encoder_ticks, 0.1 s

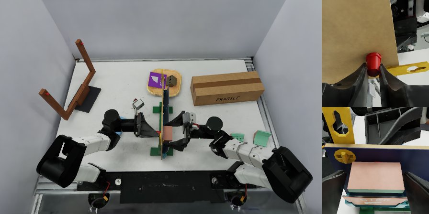R joints 38 67 18 50 -49 2, 159 -10 188, 3 100 3, 100 -3 0, 82. L joints -26 80 20 59 64 -76, 164 39 187, -1 -100 -1, -25 -1 97, 17. Camera -161 5 959, 51 1 -86, -1 -100 -2
2482,2810,2258,2621,1488,2075,82,1752,2955,2281,2721,2779,1181,17

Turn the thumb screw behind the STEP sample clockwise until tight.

2482,2810,2258,2621,1488,2075,82,1748,2924,2300,2653,2784,1349,0
